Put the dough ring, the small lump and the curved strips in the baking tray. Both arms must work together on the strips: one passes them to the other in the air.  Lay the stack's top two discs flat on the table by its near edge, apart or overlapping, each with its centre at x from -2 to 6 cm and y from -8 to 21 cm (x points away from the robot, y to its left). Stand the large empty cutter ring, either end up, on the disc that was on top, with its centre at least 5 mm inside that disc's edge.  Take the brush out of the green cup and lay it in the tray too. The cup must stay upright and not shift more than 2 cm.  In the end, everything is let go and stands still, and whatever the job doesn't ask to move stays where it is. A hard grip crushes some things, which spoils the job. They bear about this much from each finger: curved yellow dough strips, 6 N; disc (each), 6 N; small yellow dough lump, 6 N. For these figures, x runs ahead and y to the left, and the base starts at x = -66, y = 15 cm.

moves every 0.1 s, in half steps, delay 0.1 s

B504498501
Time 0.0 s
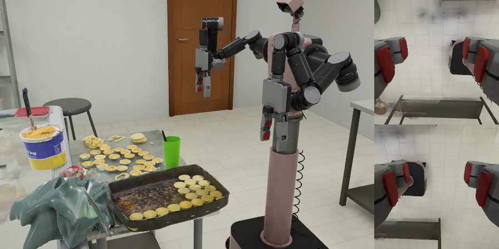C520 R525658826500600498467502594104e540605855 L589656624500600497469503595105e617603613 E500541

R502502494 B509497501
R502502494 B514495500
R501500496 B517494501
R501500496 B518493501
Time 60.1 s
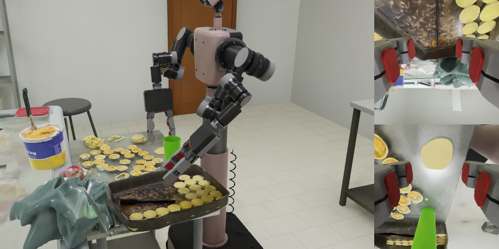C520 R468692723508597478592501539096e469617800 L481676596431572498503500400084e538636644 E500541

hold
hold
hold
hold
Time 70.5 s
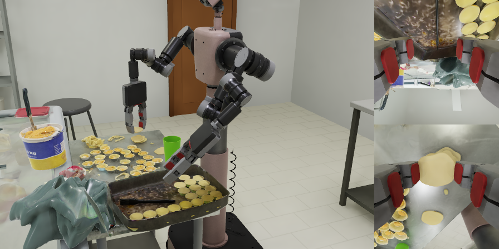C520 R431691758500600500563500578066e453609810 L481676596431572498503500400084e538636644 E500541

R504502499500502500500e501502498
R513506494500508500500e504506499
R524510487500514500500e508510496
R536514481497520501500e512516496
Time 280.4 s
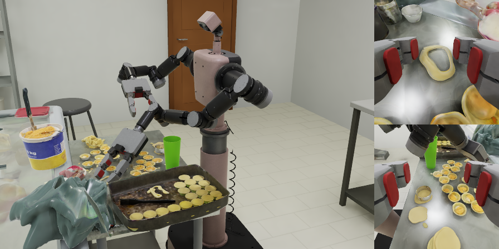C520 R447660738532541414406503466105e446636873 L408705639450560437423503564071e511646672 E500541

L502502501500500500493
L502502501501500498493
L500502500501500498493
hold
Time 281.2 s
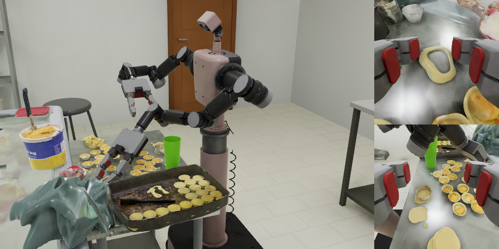C520 R447660738532541414406503466105e446636873 L408705638450560437423503564058e512647673 E500541

L500468500
L500440500
L500418500
L497410501
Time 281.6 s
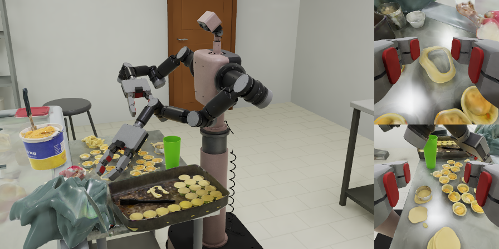C520 R447660738532541414406503466105e446636873 L409697639451561437423504564058e511645672 E500541

L497410501
L497432501
L497452503
L497476501
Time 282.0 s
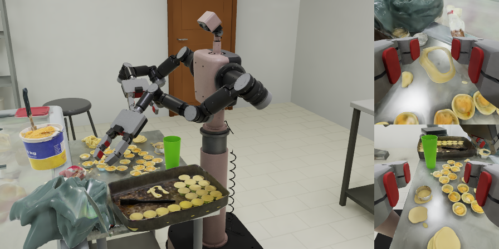C520 R447660738532541414406503466105e446636873 L409681638451560437423503564058e508639673 E500541

L498492499e495492490
Le496496488
hold
hold
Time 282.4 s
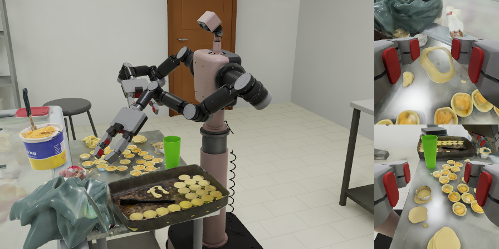C520 R447660738532541414406503466105e446636873 L409679639450561438424504564058e507638672 E500541

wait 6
L508502490500498500500e502506494
L528506463499492502500e505518479
L554510430499484502500e510532459
L579514407500478500500e517540445
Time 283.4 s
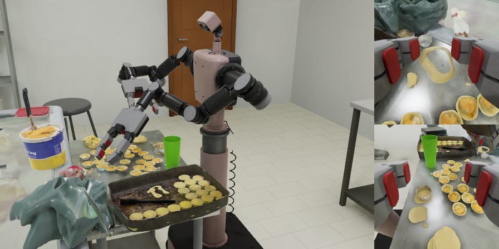C520 R446660739532541414406503466105e446636874 L413679634453560436421503561058e508640668 E500541

L598516395500476500500e523546434
L609518394500476500500e531548428
L612516404500478500500e535542430
L607512419499480497500e534534438
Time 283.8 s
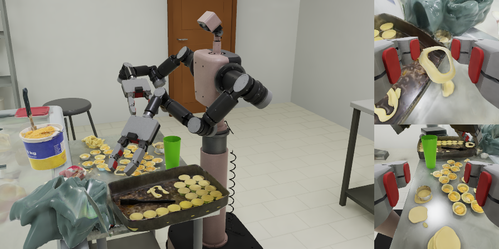C520 R446660739532541414406503466105e446636874 L434683613464560429411503546058e513649656 E500541

L587510439499486497500e529524453
L553506463500492500500e521516469
L520502486e508506488
hold
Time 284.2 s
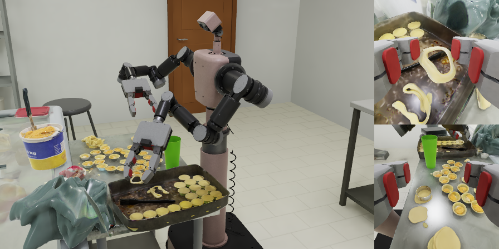C520 R447660739532541414406503466105e446636874 L449684601472560425407504538058e518654647 E500541

hold
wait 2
L498528499e510512497
L498584499e531532492
L504600499e535536491
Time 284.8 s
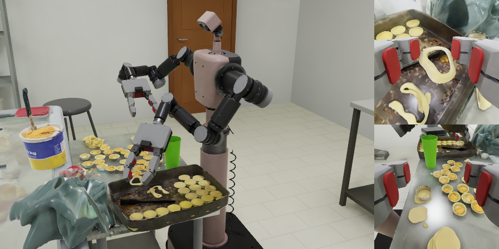C520 R447660738532541414406503466105e446636873 L448689601471560425407502538058e519656646 E500541

L507552498e520518497
L503510499
hold
hold
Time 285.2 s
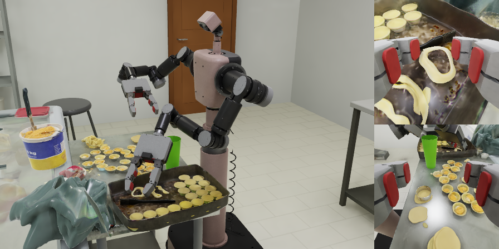C520 R447660738532541414406503466105e446636873 L450700601472561425407504538058e523660645 E500541

hold
L502502501
L502504501
L500504500501502498511
L500500500501502498511e511516523
L500500500500500500511e511518529
L504504501500498500511
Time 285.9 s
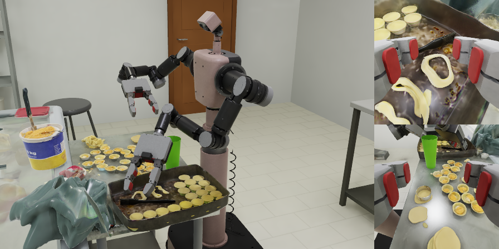C520 R447660738532541414406503466105e446636873 L449699601472560426408504538070e524661647 E500541

L502490501
L500476500
L500456500500500500506e492498523
L500444500500500500507e488494528
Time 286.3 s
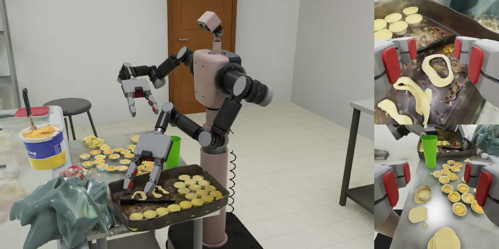C520 R447660738532541414406503466106e446636873 L450696601472560425408505538077e523661648 E500541

L502456501501498503507
L503466499499498502505
L503484499
L501496498
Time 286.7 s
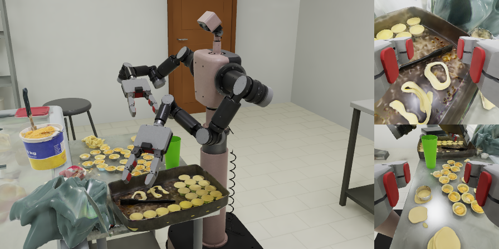C520 R447660738532541414406503466106e446636873 L450688601472560425407504538086e521659651 E500541

hold
L503500499501500498505
L503500499
L503500499
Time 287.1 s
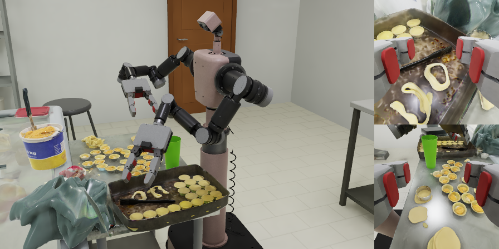C520 R447660738532541414406503466106e446636873 L449687601472560425408504538085e520658651 E500541

L503500499
hold
hold
hold
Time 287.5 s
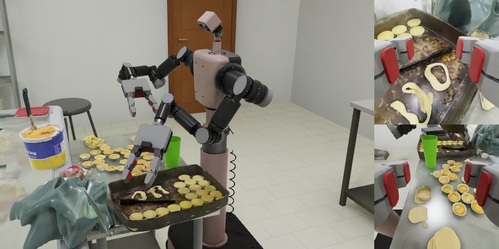C520 R447660738532541414406503466106e446636873 L450687601472560425407504538085e520658651 E500541

hold
hold
hold
hold
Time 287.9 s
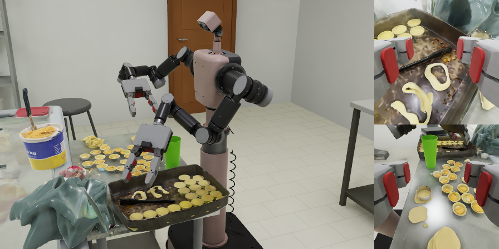C520 R447660738532541414406503466106e446636873 L450687601472560425407504538084e520658652 E500541

hold
hold
hold
hold
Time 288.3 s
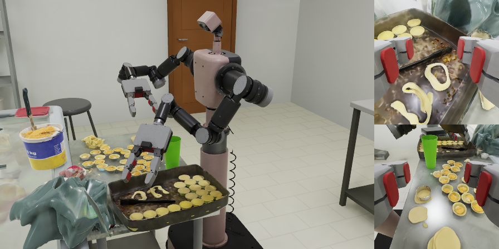C520 R447660738532541414406503466106e446636873 L450687601472560425408504538086e520658652 E500541

hold
hold
hold
hold
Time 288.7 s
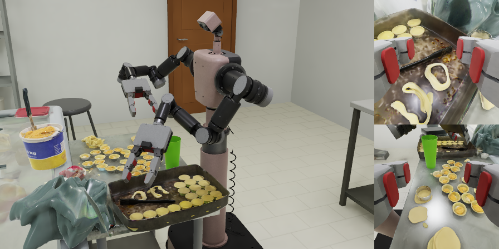C520 R447660738532541414406503466106e446636873 L450687601472560425408504538085e520658652 E500541

hold
hold
hold
hold
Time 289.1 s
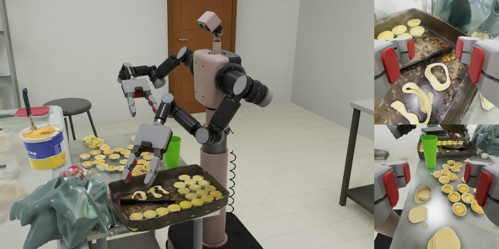C520 R447660738532541414406503466106e446636873 L450687601472560425408504538085e520658652 E500541

hold
hold
hold
hold
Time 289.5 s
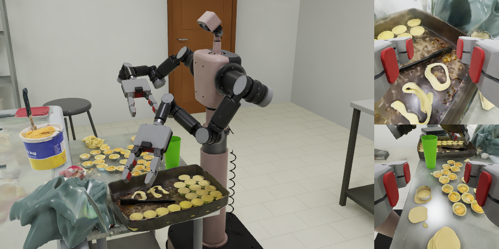C520 R447660738532541414406503466106e446636873 L450687601472560425408504538085e520658652 E500541

hold
hold
hold
hold
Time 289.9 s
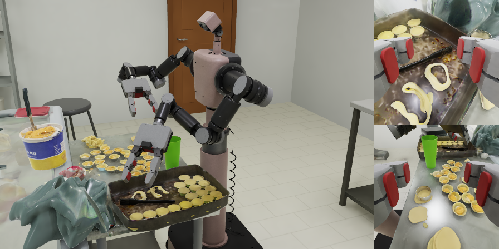C520 R447660738532541414406503466106e446636873 L450687601472560425408504538085e520658652 E500541

hold
hold
hold
hold
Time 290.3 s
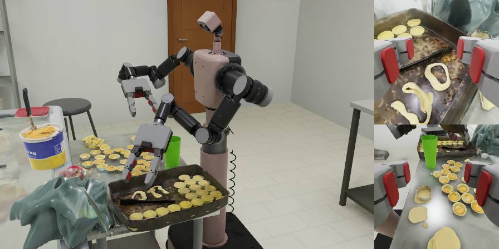C520 R447660738532541414406503466106e446636873 L450687601472560425408504538086e520658652 E500541

hold
hold
hold
hold
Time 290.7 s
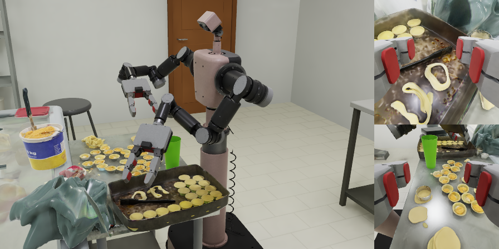C520 R447660738532541414406503466106e446636873 L450687601472560425408504538085e520658652 E500541

hold
hold
hold
hold
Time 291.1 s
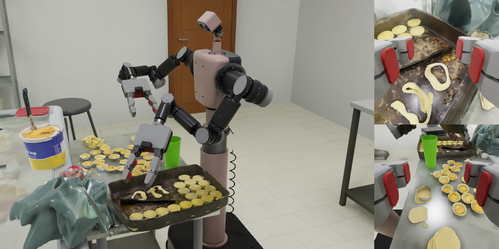C520 R447660738532541414406503466106e446636873 L450687601472560425408504538086e520658652 E500541

hold
hold
hold
hold
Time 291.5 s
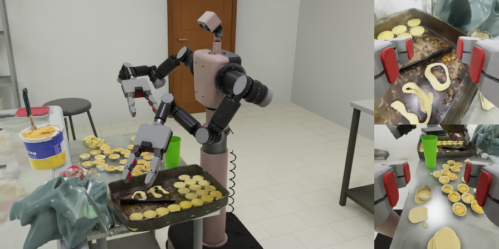C520 R447660738532541414406503466106e446636873 L450687601472560425408504538084e520658652 E500541

hold
hold
hold
hold
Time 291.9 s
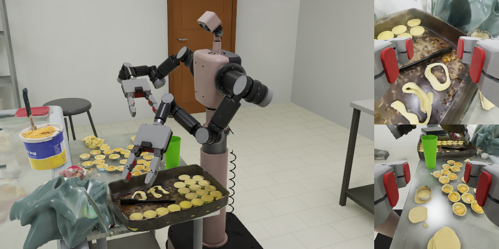C520 R447660738532541414406503466106e446636873 L450687601472560425408504538085e520658652 E500541

hold
hold
hold
hold
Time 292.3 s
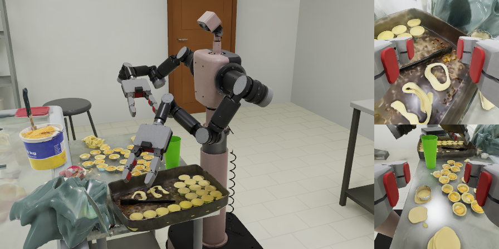C520 R447660738532541414406503466106e446636873 L450687601472560425408504538086e520658652 E500541

hold
hold
hold
hold
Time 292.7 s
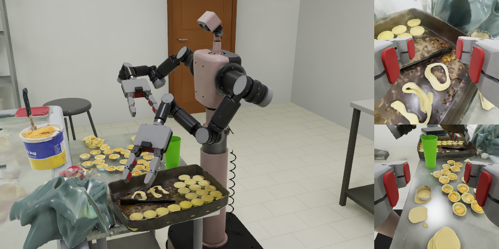C520 R447660738532541414406503466106e446636873 L450687601472560425408504538085e520658652 E500541

hold
hold
hold
hold
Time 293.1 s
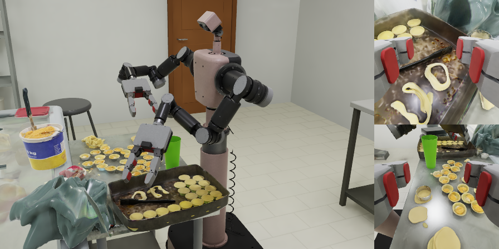C520 R447660738532541414406503466106e446636873 L450687601472560425408504538085e520658652 E500541

hold
hold
hold
hold
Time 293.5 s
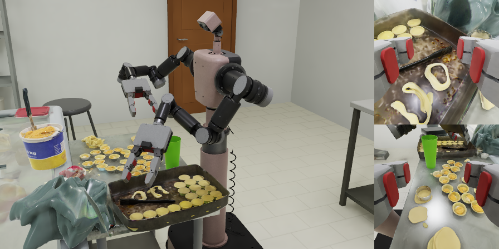C520 R447660738532541414406503466106e446636873 L450687601472560425408504538085e520658652 E500541

hold
L498500499501502498500e499498497
L492500497505506491500e490486492
L482498496509512482500e477470486
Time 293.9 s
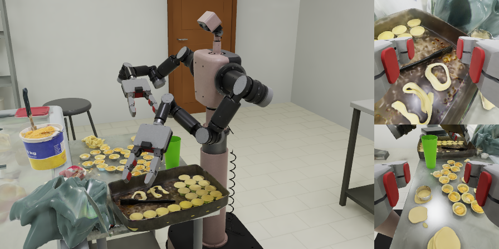C520 R447660738532541414406503466106e446636873 L450687601473561426408506539085e520657651 E500541

L473494499513518475500e469454480
L468488508518526474500e466442477
L462480523523532476500e466436477
L458470536525538477500e465428479
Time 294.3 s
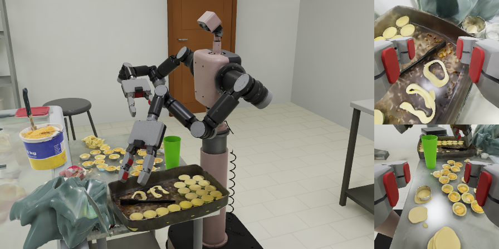C520 R447660738532541414406503466106e446636873 L444687603474574438418517555085e514648648 E500541

L456462548526542481500e469426480
L457456557523540489500e477430481
L460454558519538494500e482440485
L470458549516532497500e488452492
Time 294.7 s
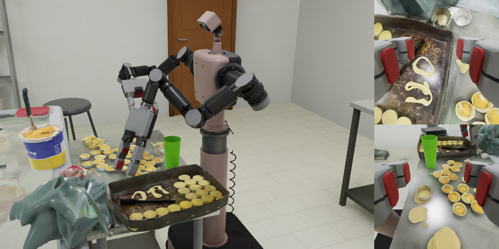C520 R447660738532541414406503466106e446636873 L435679614468586461441514579085e508634644 E500541

L483472530511518500500e493472495
L493488513504506501500e499488497
L499496504
hold
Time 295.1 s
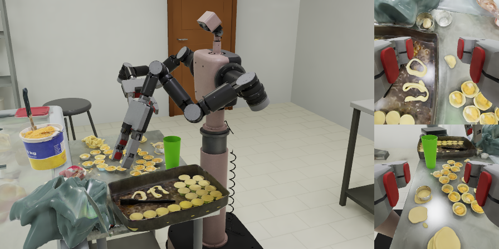C520 R447660738532541414406503466106e446636873 L431674619464589470451509586085e507629643 E500541

hold
hold
hold
hold
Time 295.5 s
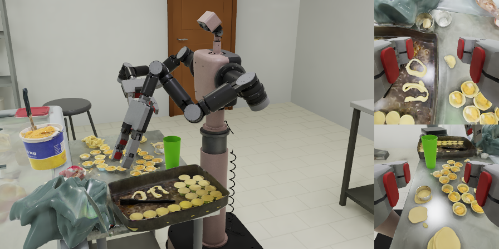C520 R447660738532541414406503466106e446636873 L431674619464588470451509587086e507629643 E500541

hold
hold
hold
hold
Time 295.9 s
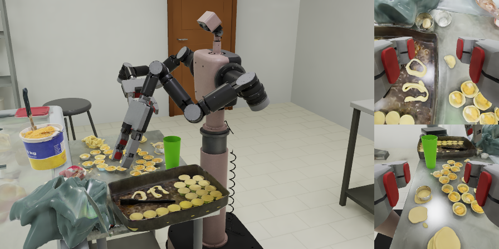C520 R447660738532541414406503466106e446636873 L431674619464588470451509587085e507629643 E500541

L499512497501500498492
L499524496
L502528494500500500508
L501518496
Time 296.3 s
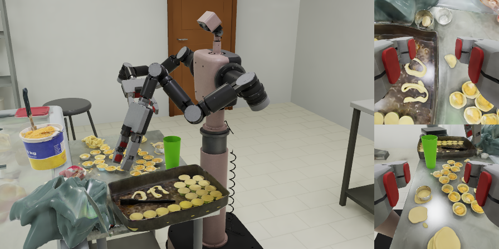C520 R447660738532541414406503466106e446636873 L431678619465589471451509587078e507630642 E500541

L501520496500500500489
L501526496500500500484
L502528494498500499515
L502528494
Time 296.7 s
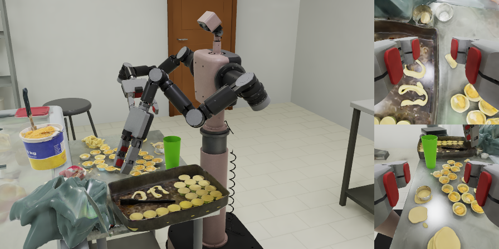C520 R447660738532541414406503466106e446636873 L432683618465589471451509587061e509634642 E500541

L501528496501500498505
L501528496
L502522494
L503524497500500500494
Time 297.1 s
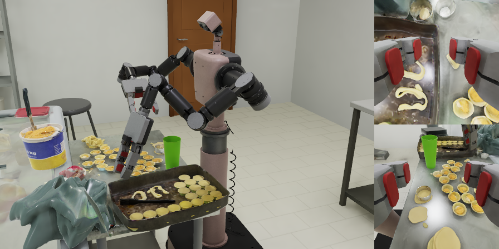C520 R447660738532541414406503466106e446636873 L432688618465589471451510587061e511638641 E500541

L501528496500500500488
L503530497
L504528495
L503522497
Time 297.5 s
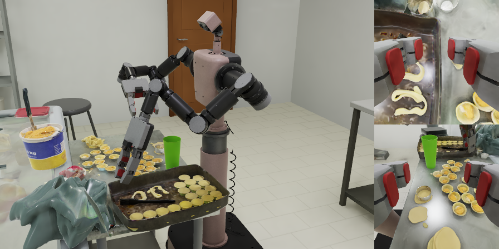C520 R447660738532541414406503466106e446636873 L432694617465589471451510587050e513642641 E500541

L503522497500500500495
L501526496500500500491
L503528497
L503526497
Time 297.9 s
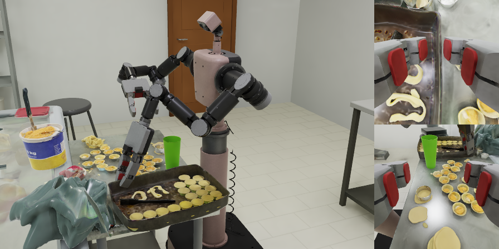C520 R447660738532541414406503466106e446636874 L432699616465589471452509587040e515645640 E500541

L503524497
L503520499
L499516502500500500509
L498512506
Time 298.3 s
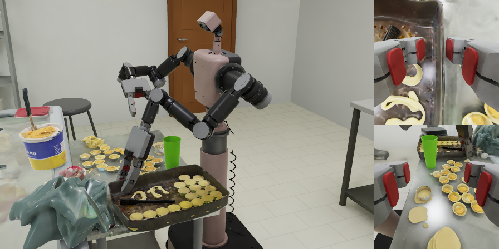C520 R447660738532541414406503466106e446636874 L432703616465589471451509587044e516648640 E500541

L497504509500500500511
L497498516500500500516
L496496518500500500514
L494496517500500500509
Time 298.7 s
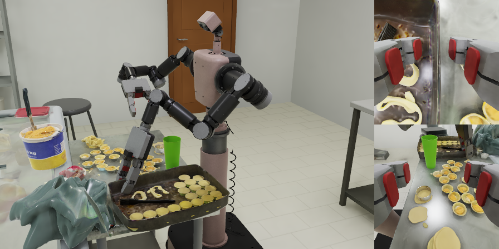C520 R447660738532541414406503466106e446636873 L432704618465589470451510587058e516648641 E500541

L496478511500500500505
L498460506
L497432501500500500496
L497412501500500500494
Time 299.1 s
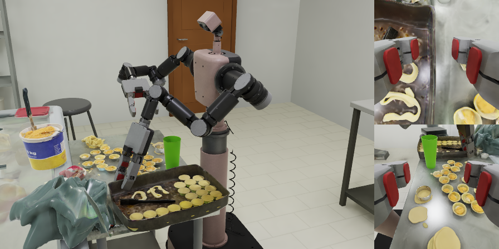C520 R447660738532541414406503466106e446636873 L432698619466589470451510586062e513644642 E500541

L496424501499500502489
L496446501499500502489
L500474500
L500490500
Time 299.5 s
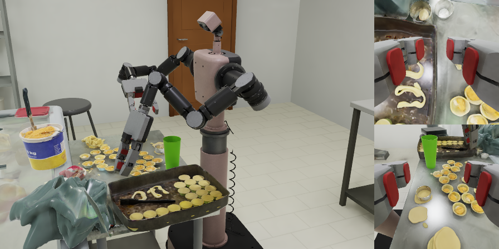C520 R447660738532541414406503466106e446636873 L431685619465589470450510586048e509636643 E500541

hold
hold
L500500500500500500506
hold
